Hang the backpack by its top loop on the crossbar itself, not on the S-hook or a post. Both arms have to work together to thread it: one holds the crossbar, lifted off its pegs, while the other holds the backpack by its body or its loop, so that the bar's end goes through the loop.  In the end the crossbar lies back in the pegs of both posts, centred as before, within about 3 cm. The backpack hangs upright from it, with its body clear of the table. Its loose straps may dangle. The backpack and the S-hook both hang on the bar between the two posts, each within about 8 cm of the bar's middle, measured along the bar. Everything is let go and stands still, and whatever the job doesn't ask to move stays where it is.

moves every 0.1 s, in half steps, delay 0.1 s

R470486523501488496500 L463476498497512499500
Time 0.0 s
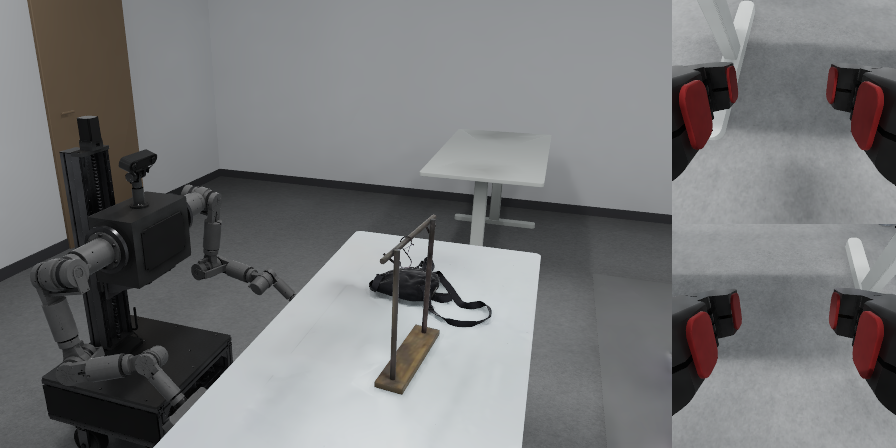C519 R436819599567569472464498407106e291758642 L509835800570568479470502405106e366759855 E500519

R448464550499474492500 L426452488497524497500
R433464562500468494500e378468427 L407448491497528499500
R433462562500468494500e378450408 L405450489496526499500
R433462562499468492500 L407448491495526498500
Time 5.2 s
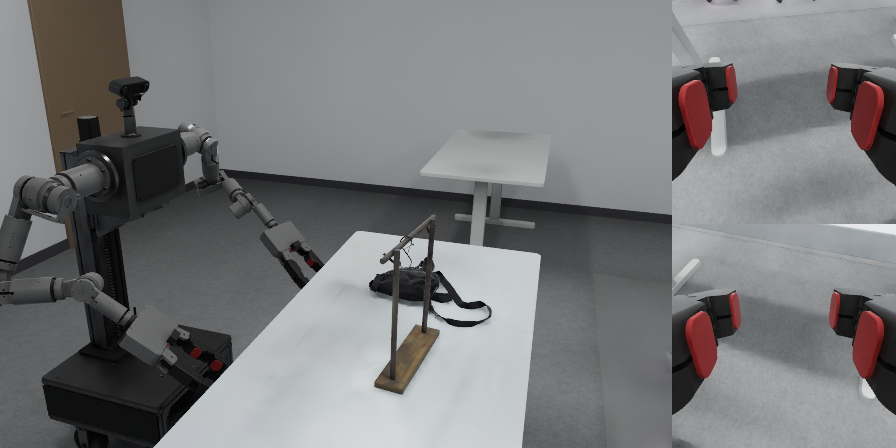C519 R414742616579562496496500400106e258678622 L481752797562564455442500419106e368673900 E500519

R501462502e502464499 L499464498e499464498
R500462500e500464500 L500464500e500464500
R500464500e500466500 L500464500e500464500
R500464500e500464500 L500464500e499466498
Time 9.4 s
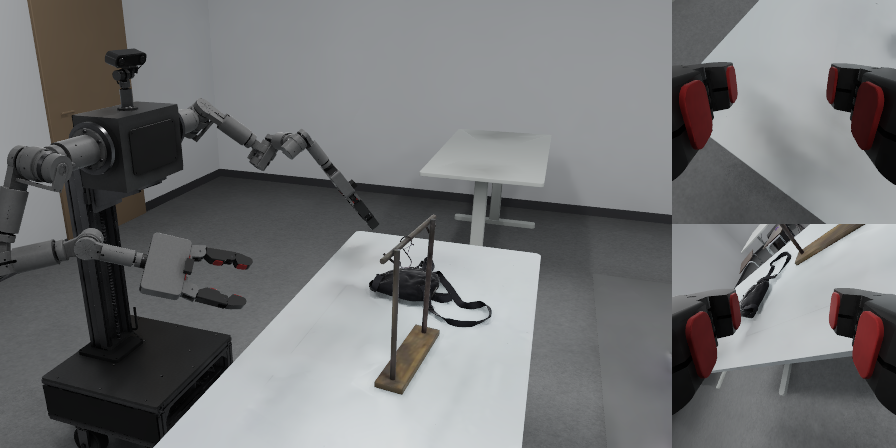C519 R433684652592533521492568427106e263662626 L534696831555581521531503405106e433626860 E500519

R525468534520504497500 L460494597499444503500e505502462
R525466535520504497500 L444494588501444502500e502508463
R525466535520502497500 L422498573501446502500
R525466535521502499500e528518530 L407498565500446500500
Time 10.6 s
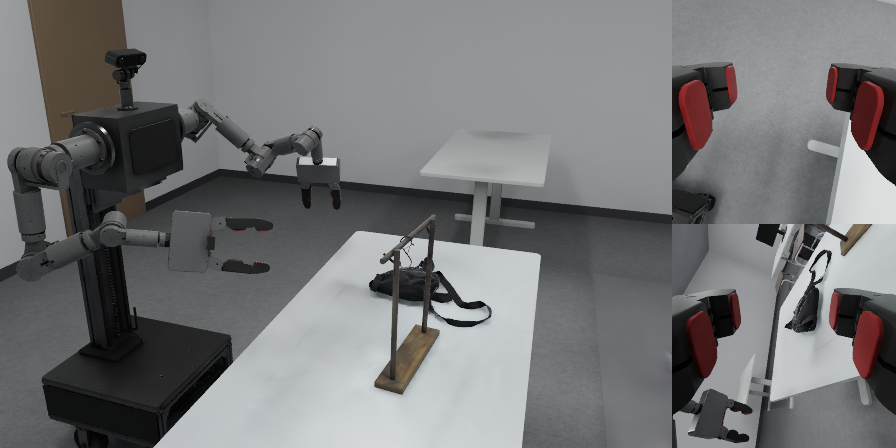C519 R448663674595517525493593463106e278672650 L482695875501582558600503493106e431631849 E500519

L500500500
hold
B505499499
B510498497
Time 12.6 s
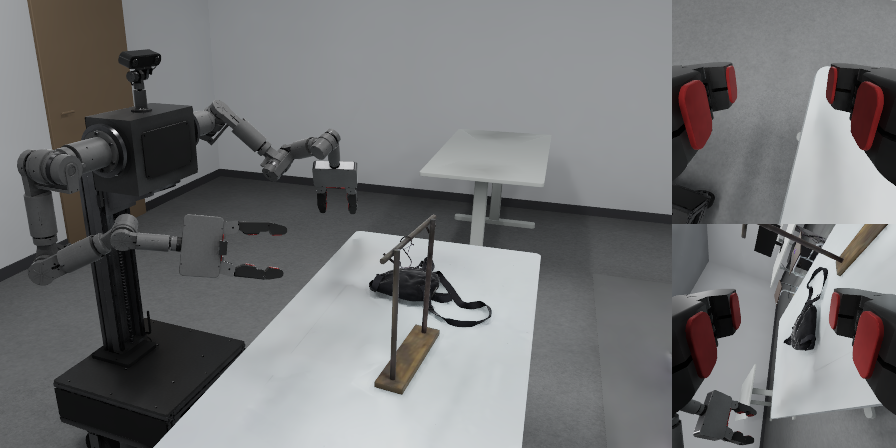C519 R460664659596517521491593464106e289672643 L504695857505582557599503487106e451632834 E500519

B520496492
B520496492
B519496492
B519496492
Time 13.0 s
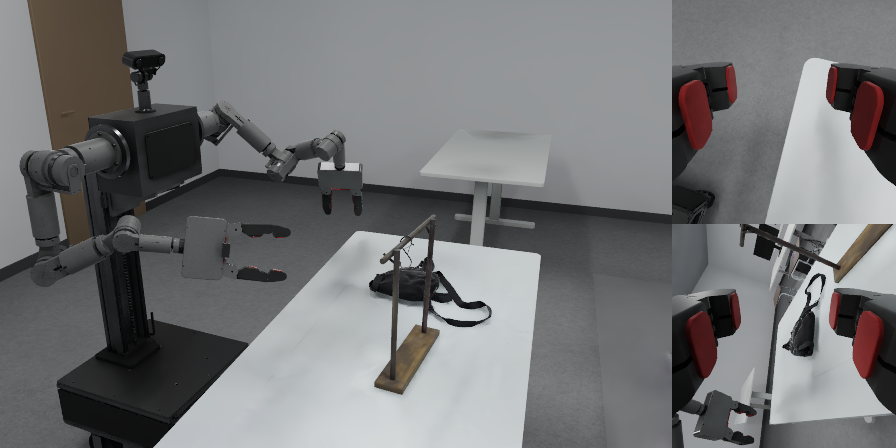C519 R463664654597517519490593464106e292672641 L510695852506582557599503486106e457632829 E500519

B519496492
B520495492
B520495492
B520495492
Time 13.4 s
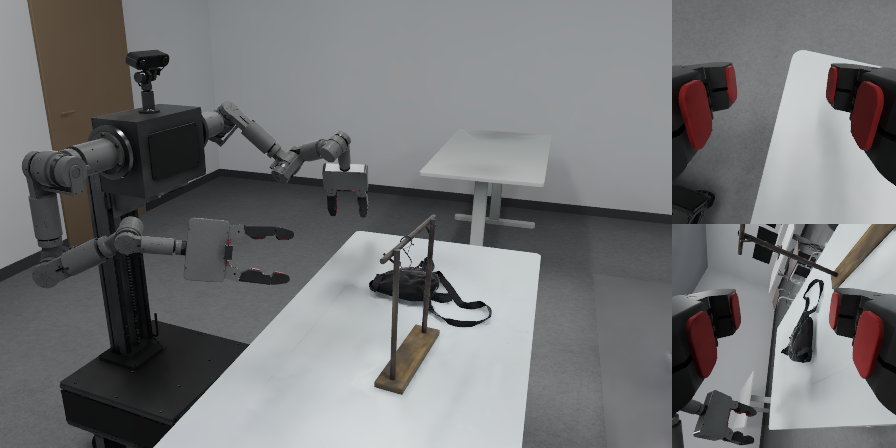C519 R465664650597517518490593464106e295672639 L515695846507582557599503484106e462632825 E500519

B520496492
B520496493
B520496492
B520496492
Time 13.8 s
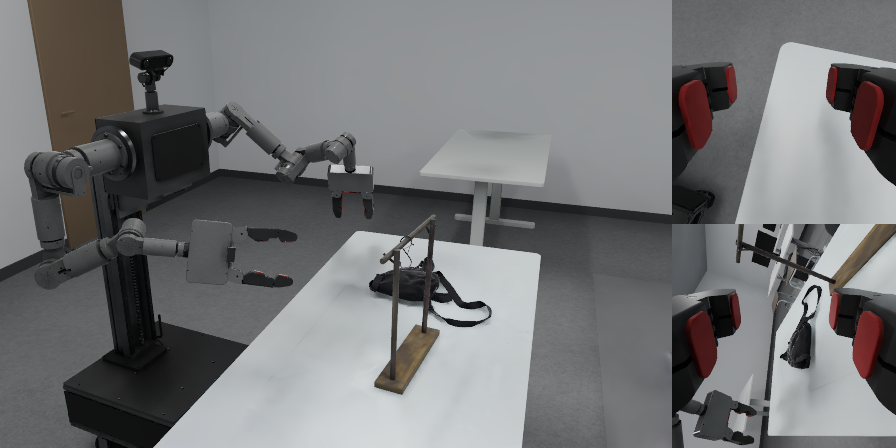C519 R469664645597517516489593464106e298672636 L522695841508582557598503483106e468632820 E500519

B520495492
B520495492
B520495492
B520496492
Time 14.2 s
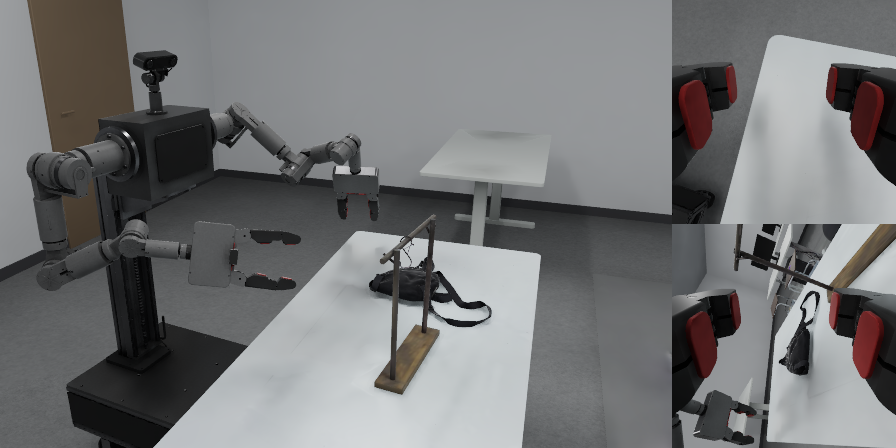C519 R471664640597517515489593465106e300672634 L526695836508582557598503482106e472632816 E500519

B520496492
B519496492
B519496492
B519496492
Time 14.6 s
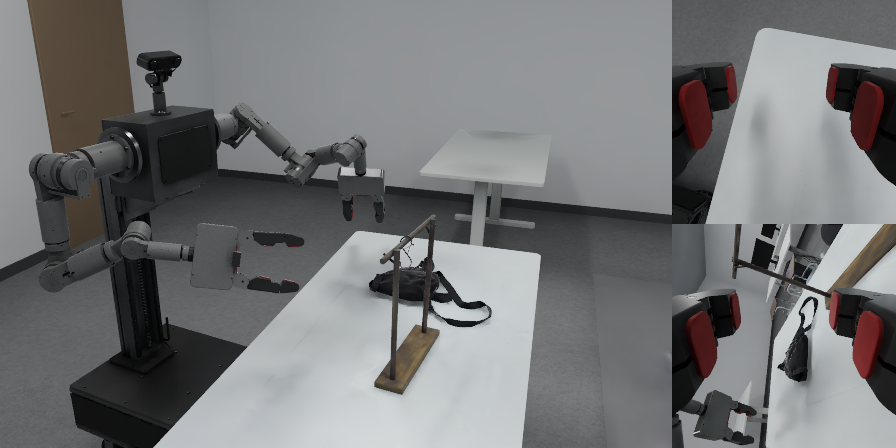C519 R474664636598517514488593465106e303672632 L532695830509582557598503480106e477632811 E500519

B520496492
B520495492
B520495492
B520495492
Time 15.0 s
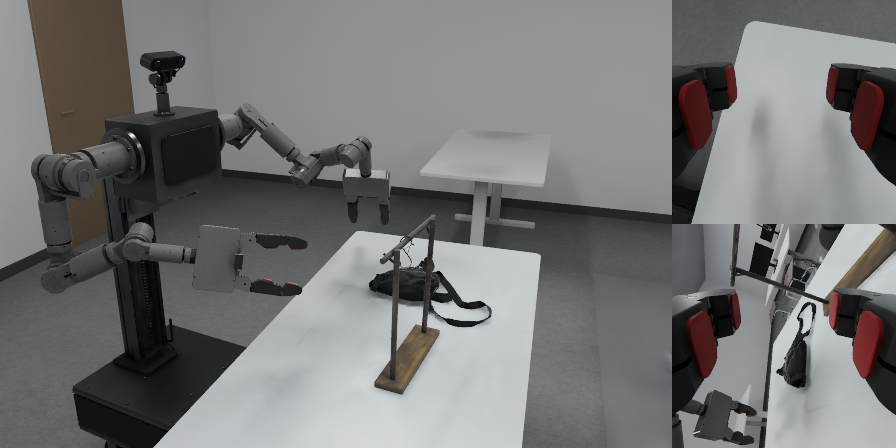C519 R476664631598517512488593465106e305672630 L538695824510582557598503479106e483632806 E500519

B520496492
B520496492
B520496493
B520496492
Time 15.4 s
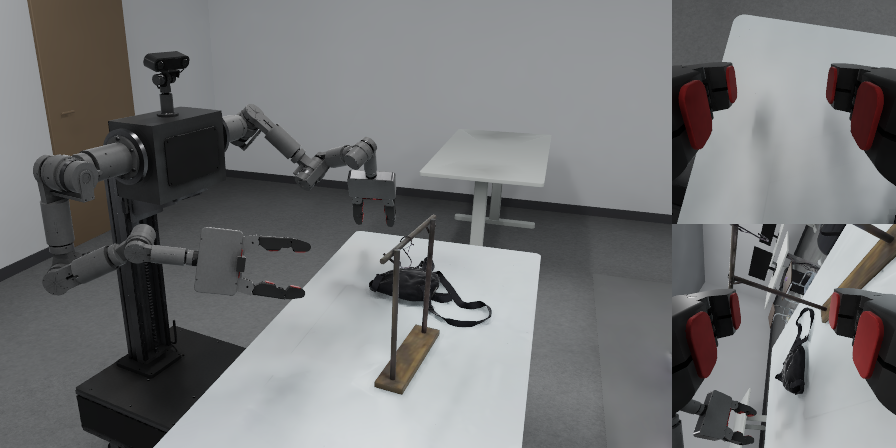C519 R479664626598517511487593465106e308672627 L542695819511582556597503477106e487632802 E500519

B520496492
B520496492
B520495492
B520495492
